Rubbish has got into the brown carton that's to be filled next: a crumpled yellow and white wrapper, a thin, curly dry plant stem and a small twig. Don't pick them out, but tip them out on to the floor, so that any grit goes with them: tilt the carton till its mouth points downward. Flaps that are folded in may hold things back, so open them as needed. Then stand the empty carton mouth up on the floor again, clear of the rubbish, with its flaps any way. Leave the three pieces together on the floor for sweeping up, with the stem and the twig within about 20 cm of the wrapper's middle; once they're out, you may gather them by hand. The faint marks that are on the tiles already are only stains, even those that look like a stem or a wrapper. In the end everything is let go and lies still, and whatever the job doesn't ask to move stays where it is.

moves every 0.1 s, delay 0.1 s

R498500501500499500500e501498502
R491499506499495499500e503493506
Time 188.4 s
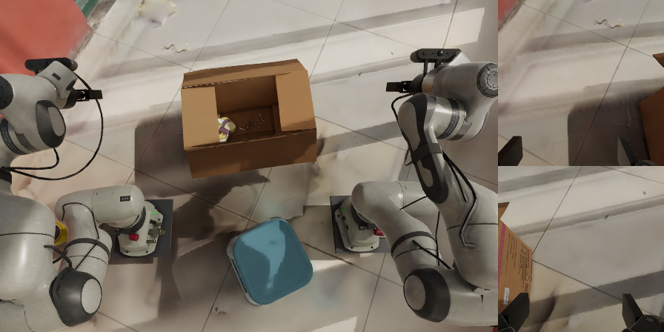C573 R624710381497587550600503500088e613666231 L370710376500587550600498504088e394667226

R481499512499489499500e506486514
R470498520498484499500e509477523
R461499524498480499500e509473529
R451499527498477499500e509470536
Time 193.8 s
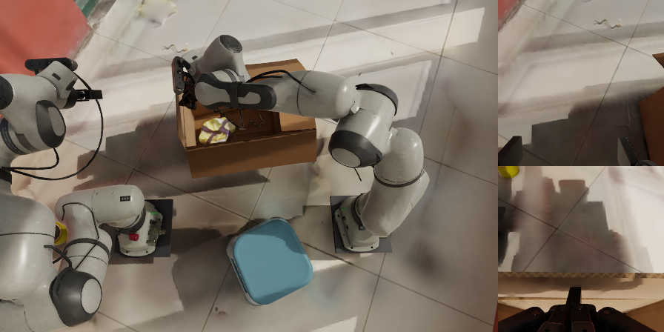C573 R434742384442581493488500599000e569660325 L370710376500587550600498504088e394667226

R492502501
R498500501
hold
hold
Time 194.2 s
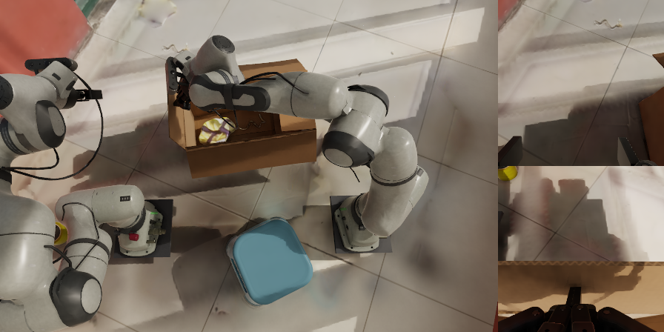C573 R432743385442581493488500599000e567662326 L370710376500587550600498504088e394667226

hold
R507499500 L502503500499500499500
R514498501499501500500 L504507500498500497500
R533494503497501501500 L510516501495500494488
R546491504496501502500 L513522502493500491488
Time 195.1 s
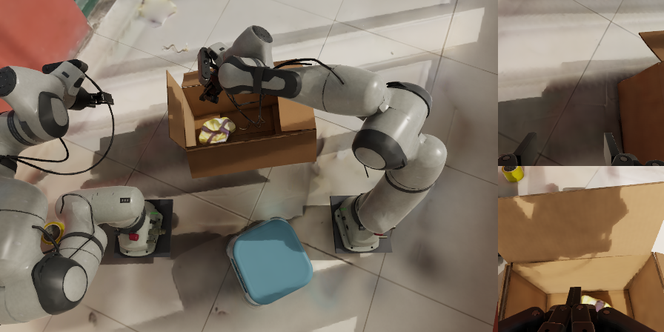C573 R465737388439578489494509599000e585649319 L379726376518593533597479507063e388657236

R566495507490504504500 L519529503490500487476
R567498509489505505500 L519529503490500488483
R567501510488505506500 L519530503490501488475
R567502509487506506500 L519530504490501487481
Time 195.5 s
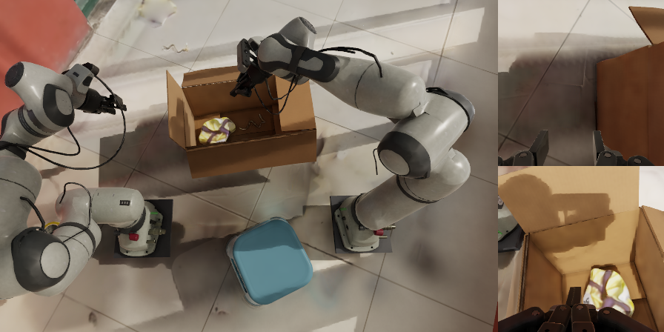C573 R492735392433572482500525597000e597643313 L387739376534592518592463511036e382649249

R566502509486506506500 L519530504491500486478
R565501510487506505500 L519531504491500486487
R565501510487506505500 L520532504493500486474
R565501509487507506500 L520532505494501485484
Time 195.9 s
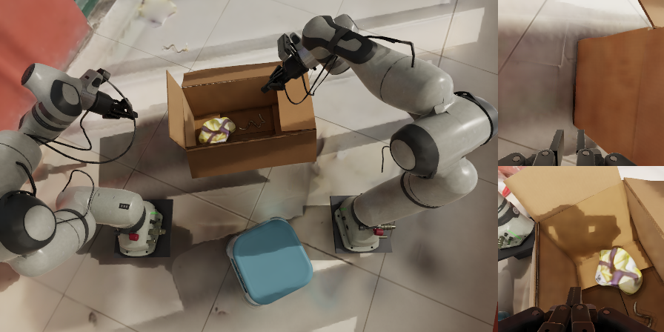C573 R520736396426562475507544589000e605642312 L395752376552585506583448518014e377643266

R566502510487507506500 L519531505497501484486
R566502510487506506500 L519530506499500483494
R565502511487505505500 L518528505501500483500
R565503512487506505500 L517527504502500484500
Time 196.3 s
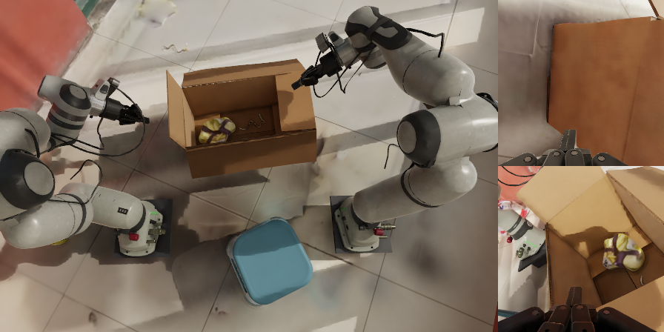C573 R548737400418550473511561578000e611643316 L403765377571571503569430519000e376640286

R565508512485507506500 L516525505504500485500
R563513511483508507500 L515524505505500485500
R548528510480509508500 L515525504505500484500
R533538508479510508500 L515526505505500484500
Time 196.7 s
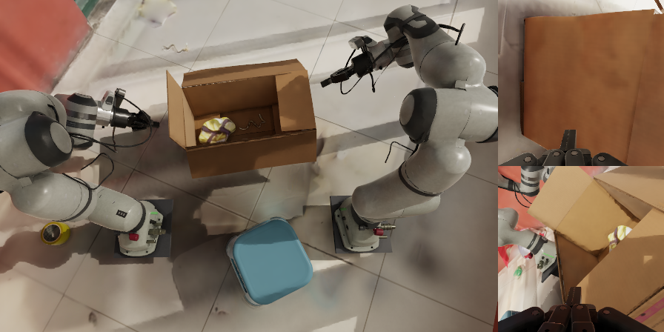C573 R574742404410535473514580558000e616649329 L410775378585553507551416515000e381643309

R519547506479510509500 L515526506505500484500
R517548506479510509500 L515525505505500484500
R512553506480510509500 L514525505505499484500
R505560505481510508500 L514526504505499484500
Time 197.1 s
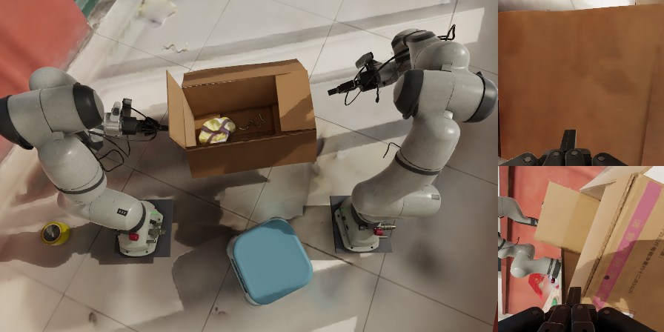C573 R582763405403515480509595529000e621663348 L416785379594531510531405509000e387656335

R492565502483508506500 L515526504505500484500
R486565501486507506500 L515525505505500484500
R485557501489506504500 L513522505504500486500
R486552502491505504500 L511520503504500487500
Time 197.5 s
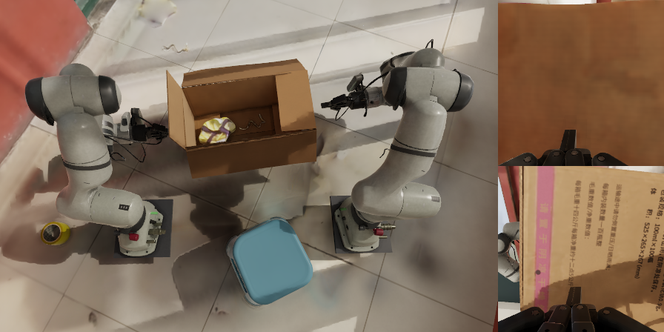C573 R577789405401503489502600506000e624681362 L423796380599509512509400503000e386674354

R491534502494503502500 L507513503503500492500
R495521503496502501500 L505509503502500495500
R499507502 L502502502
R500501502
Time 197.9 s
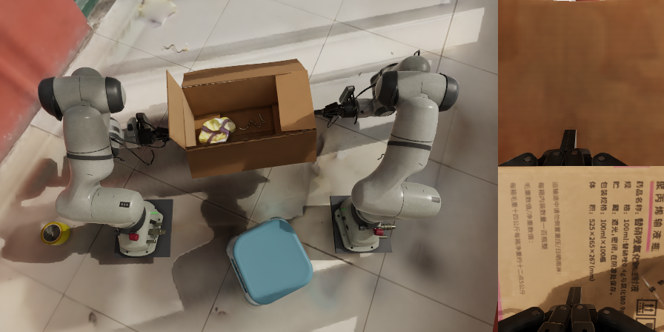C573 R575799405400500492500600500000e625691367 L425799380599500511500400500000e383684360

hold
hold
hold
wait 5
R493500499 L507500501
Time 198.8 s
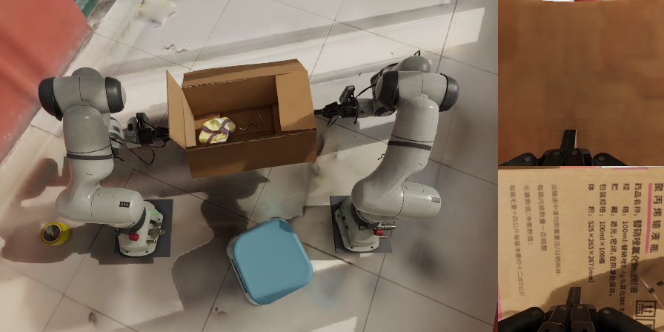C573 R575799405400500492500600500000e624691367 L425800380599500512500400500000e384684360

R485501497 L515500502
R481501496500500501500 L518501503
R482501496 L517501503499499500500
R488500498 L512499502
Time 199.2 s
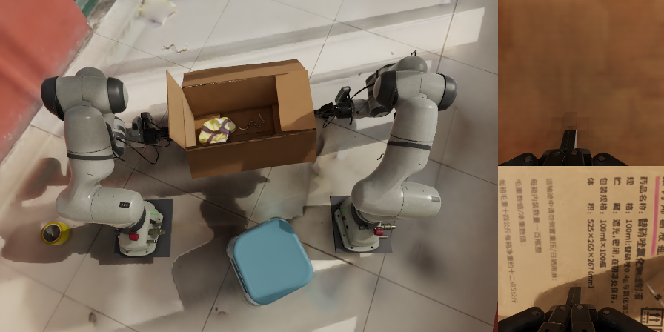C573 R568800404400499492499600499000e623691367 L431800381599499511499400500000e385684360

R491501498 L509499502
R491500498 L508499502
R491500498 L508499502
R493500498 L507500501
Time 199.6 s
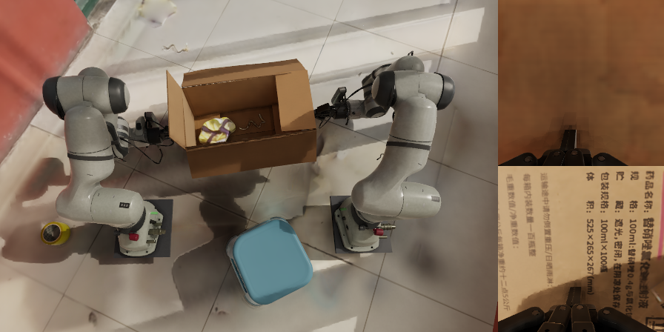C573 R565800404400499492499600499000e622691367 L434800382599499512499400500000e386684360

R494500497 L505500501
R491500497 L508500501
R488500496 L511500502
R487494496 L513494502
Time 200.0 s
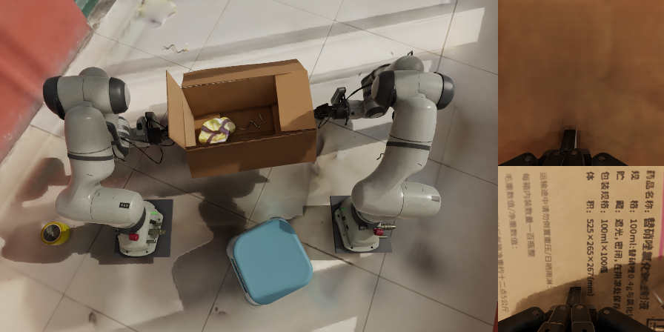C573 R565800404400500493500600499000e621690367 L434800382599499512499400500000e387682359

R485488496 L514488502
R485473495 L514473502
R485462494 L514460501
R485454493 L513452499
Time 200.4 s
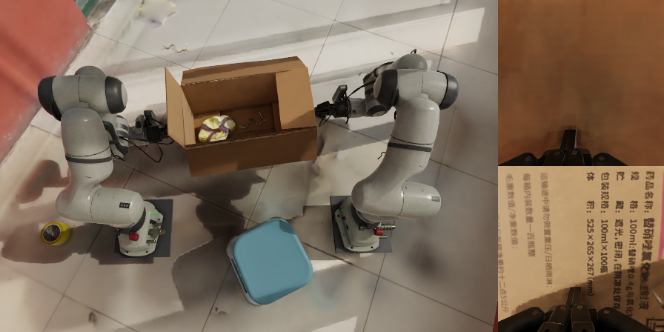C573 R565792405400500494500600500000e621683363 L434792383599500513500400500000e386676355

R486453492 L513451498
R487464492 L513462498
R487474492 L512472498
R486489492 L512487498
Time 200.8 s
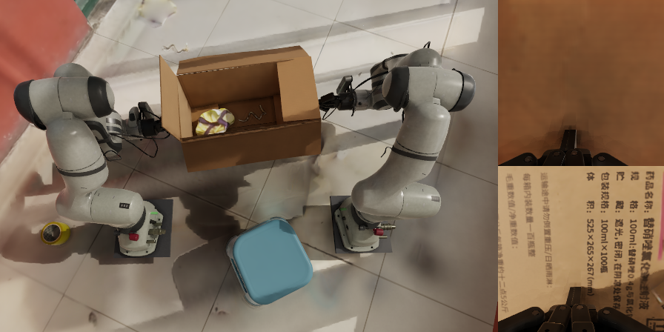C573 R565777405400501494501600500000e621672357 L434778383599501513500400500000e386664346

R486495493 L512493498
R487498494 L513497499
R487498494 L513496500
R487498494 L513496500
R486498494 L512496500
R486498494 L512496500
R486498494 L512496500
R487498494 L512496500
R487498494 L512496500
R486498494 L512496500
R486498494 L512496500
R484494497497498500500 L510495503496501498500
R482490499493498498500 L508493506492502497500
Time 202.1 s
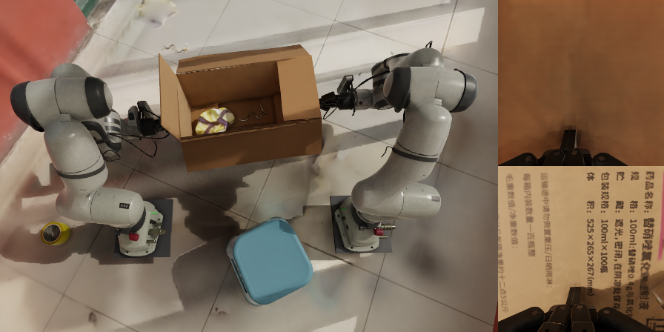C573 R565776405400501494501600498000e620670355 L434777383599501513500400503000e385662344

R478482504487499496500 L504490511487502494500
R476477507483499495500 L502489513484502493500
R475476508482499495500 L501490514483502492500
R475478508483499495500 L501490514482502493500
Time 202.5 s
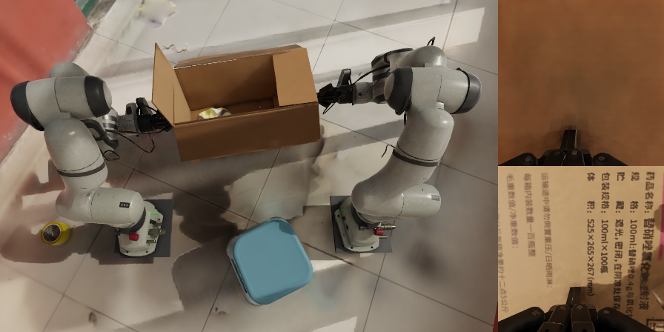C573 R561769409400507494508597476000e617665351 L431775388599497513493403525000e384665346

R474480509483499495500 L501491516482503492500
R473481511482499495500 L499493517483503493500
R472481512482499494500 L499495518483503492500
R471482513482500494500 L499496518483503492500
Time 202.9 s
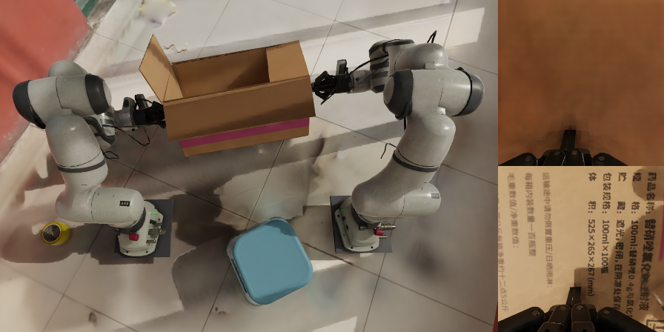C573 R556762416401514493516586451000e614660347 L426773395599491513486414550000e381669350

R471482512483500494500 L500495519483503492500
R470482512482500495500 L499495520483504492500
R471483513482500495500 L500493520483504493500
R471483512482501495500 L500493521483504493500
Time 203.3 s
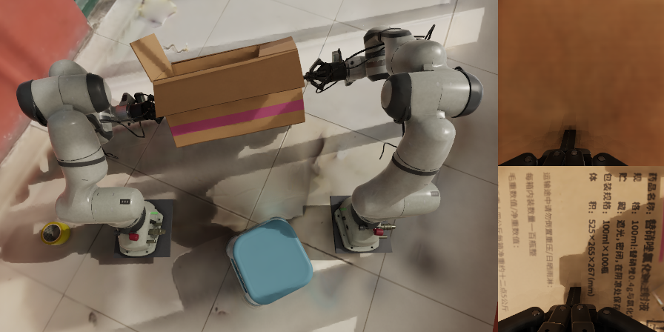C573 R550755423402520491521568430000e611658344 L420773402598485513480432571000e377675354

R471483512482501495500 L500493521483504493500
R470483512482501495500 L499493521483504493500
R471483513482500495500 L499492519483504493500
R471482513482501495500 L500489519482504493500
